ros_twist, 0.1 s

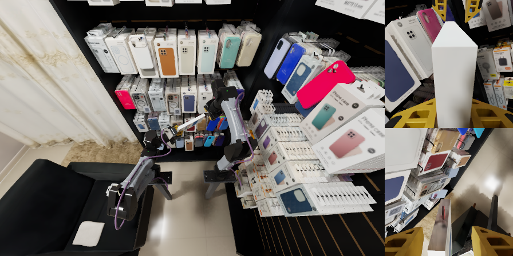R 278 -137 616, 37 19 -91, -78 -47 -41, 38. L 210 39 553, 53 -85 4, -79 -51 -35, 17. Camera -256 -7 1181, 61 -3 -80, -4 -100 2

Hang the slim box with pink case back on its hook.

right_twist: {linear: {x: 0.004, y: -0.001, z: -0.001}, angular: {x: 0.00, y: 0.00, z: 0.00}}
right_gripper: {position: 0.038}
left_twist: {linear: {x: 0.001, y: 0.001, z: 0.007}, angular: {x: 1.18, y: -1.92, z: 0.10}}
left_gripper: {position: 0.010}
